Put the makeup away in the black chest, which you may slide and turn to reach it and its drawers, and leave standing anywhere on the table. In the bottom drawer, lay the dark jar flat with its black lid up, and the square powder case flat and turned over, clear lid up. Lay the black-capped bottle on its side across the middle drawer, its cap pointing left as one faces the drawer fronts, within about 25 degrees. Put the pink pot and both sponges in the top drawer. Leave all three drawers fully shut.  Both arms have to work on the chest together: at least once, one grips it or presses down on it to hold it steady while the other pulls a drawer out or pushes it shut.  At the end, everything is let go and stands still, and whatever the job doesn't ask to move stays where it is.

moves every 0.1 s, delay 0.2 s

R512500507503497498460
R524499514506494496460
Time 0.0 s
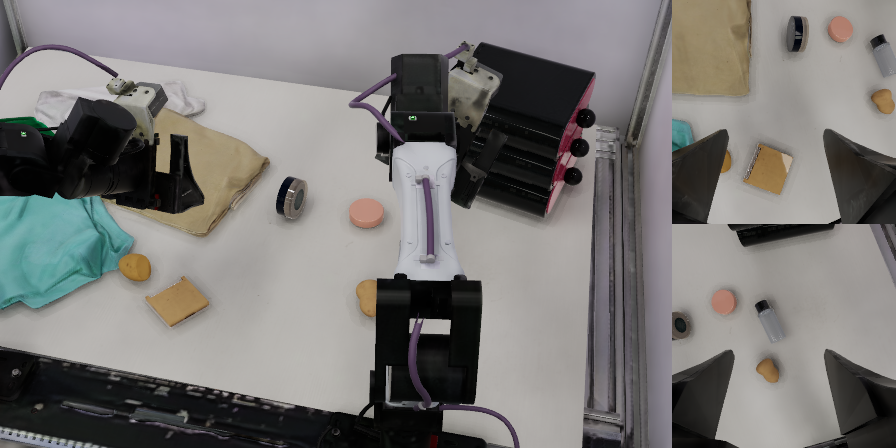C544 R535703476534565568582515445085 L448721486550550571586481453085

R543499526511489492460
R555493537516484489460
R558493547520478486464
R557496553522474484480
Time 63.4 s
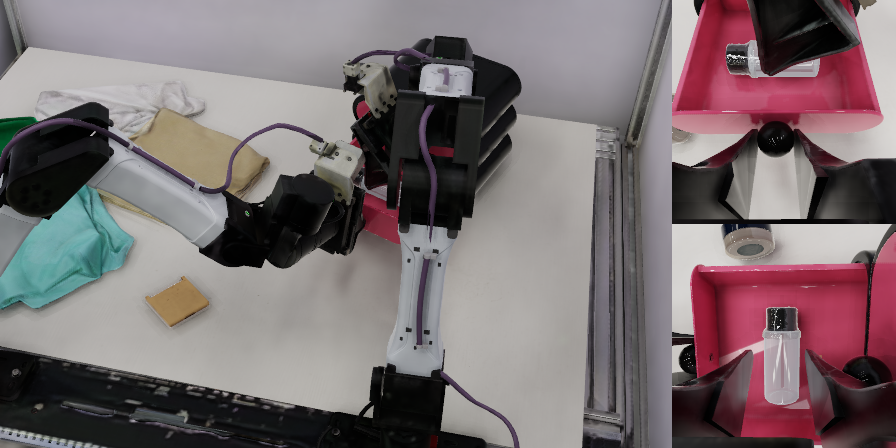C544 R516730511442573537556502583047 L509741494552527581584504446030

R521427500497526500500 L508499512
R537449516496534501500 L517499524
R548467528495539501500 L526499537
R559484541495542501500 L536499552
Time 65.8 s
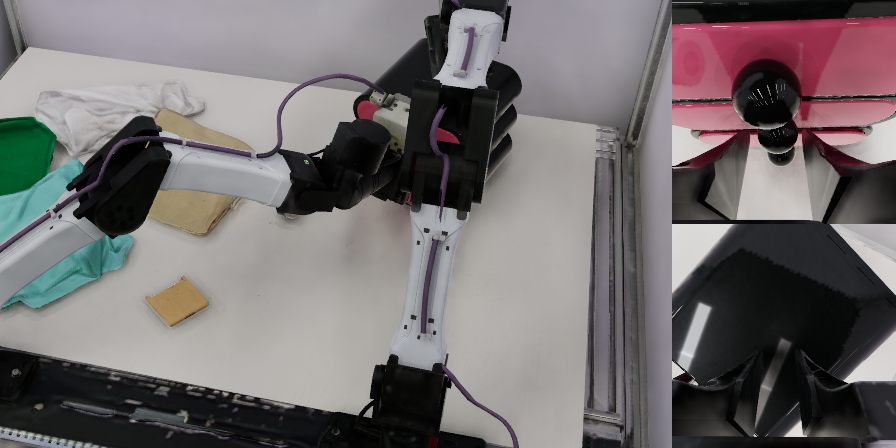C544 R543712539486572568598501519031 L527747523550530581583508445047

R506509492496502500500 L494500477511499485500
R506509492496502500500 L503481487510498484500
R505509493496502500500 L503476494508498487500
R505509493496502500500 L501481496505497492500
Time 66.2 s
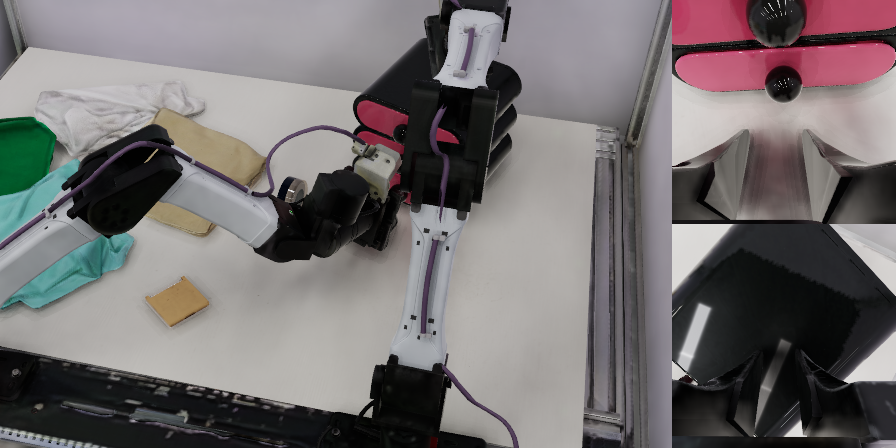C544 R543712539486572568598501519031 L522760516553526581582509444047

R504509493495501500500 L498490496503497496500
R504508493495501500500 L496495495502498498500
R502508494495501500500 L496497494
R502507495496501500500 L496499494
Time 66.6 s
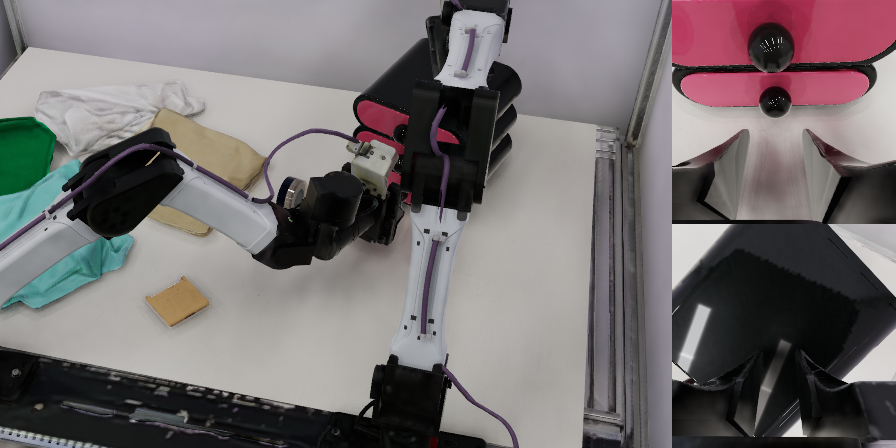C544 R543712538486572568598501519031 L524755516554518582583504444047

R501507496497501500500 L498497496
R501507496497501500500 L501493497
R501507496497501500500 L502492498
R501507496497501500500 L501492499
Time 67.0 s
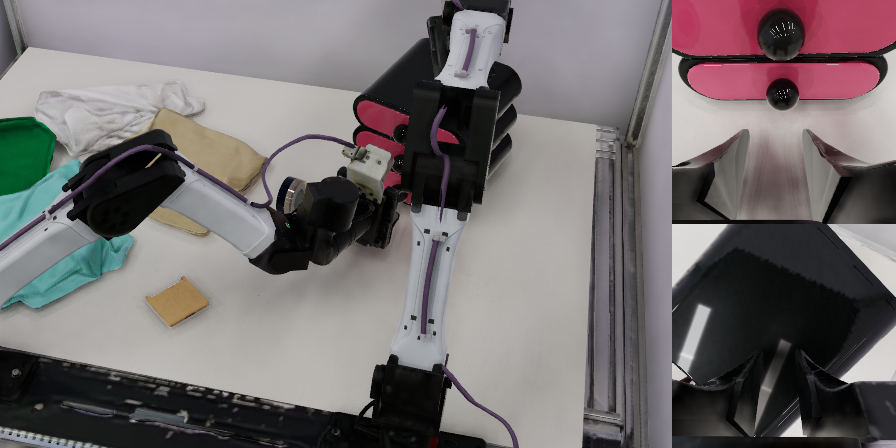C544 R544712538486572568598501519031 L522757515552517583584505446047

R501507496497501500500 L501493500
R501507496497501500500 L500493501
R501507496497501500500 L501493501
R501507496497501500500 L501493500
R501507496497501500500 L501494500
R501507496497501500500 L501496500
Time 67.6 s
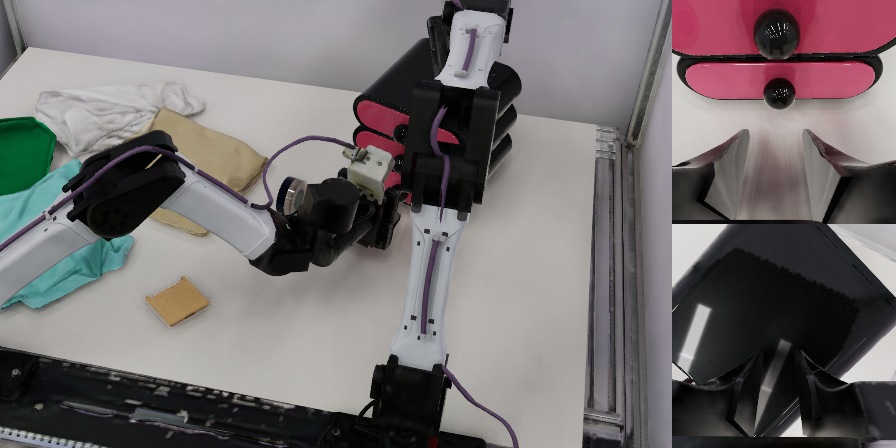C544 R544712538486572568598501519031 L522756515553517583584505446047

R501507496497501500500
R501507496497501500500
R501507496497501500500 L500502499
R501507496497501500500 L500502500
